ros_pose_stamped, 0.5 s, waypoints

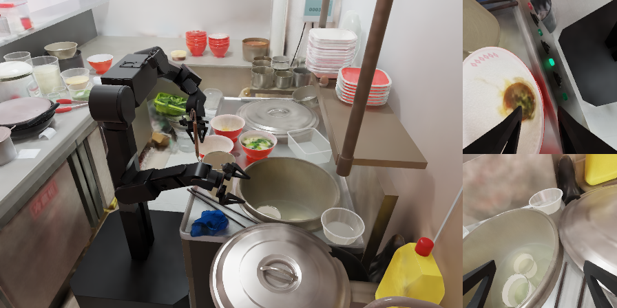R 446 -233 148, 94 0 -33, -10 -95 -30, 99. L 200 142 99, 17 -56 -81, -86 31 -39, 40. Camera 500 -1114 903, -9 82 -56, 99 11 0
right_pose: {position: {x: 0.4465, y: -0.2327, z: 0.1479}, orientation: {x: -0.805, y: 0.130, z: -0.571, w: 0.095}}
right_gripper: {position: 0.0991}
left_pose: {position: {x: 0.2001, y: 0.1420, z: 0.0987}, orientation: {x: 0.505, y: -0.806, z: 0.296, w: 0.083}}
left_gripper: {position: 0.0401}

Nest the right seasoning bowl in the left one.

left_pose: {position: {x: 0.1979, y: 0.1441, z: 0.0941}, orientation: {x: 0.511, y: -0.803, z: 0.292, w: 0.089}}
left_gripper: {position: 0.0000}
